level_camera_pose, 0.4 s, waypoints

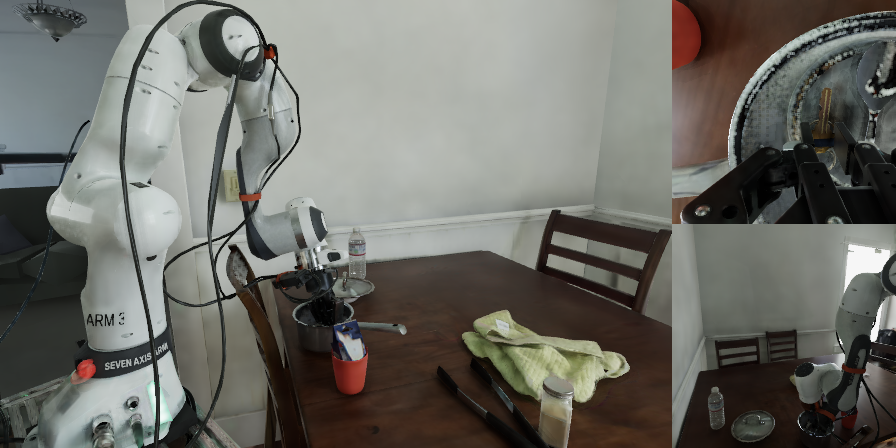R -21 464 823, 23 93 -29, -58 37 73, 22. Camera 498, -1 22 98, 100 3 0
R495616456523593471442537573022

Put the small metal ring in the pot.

R495616455523593471442537573037
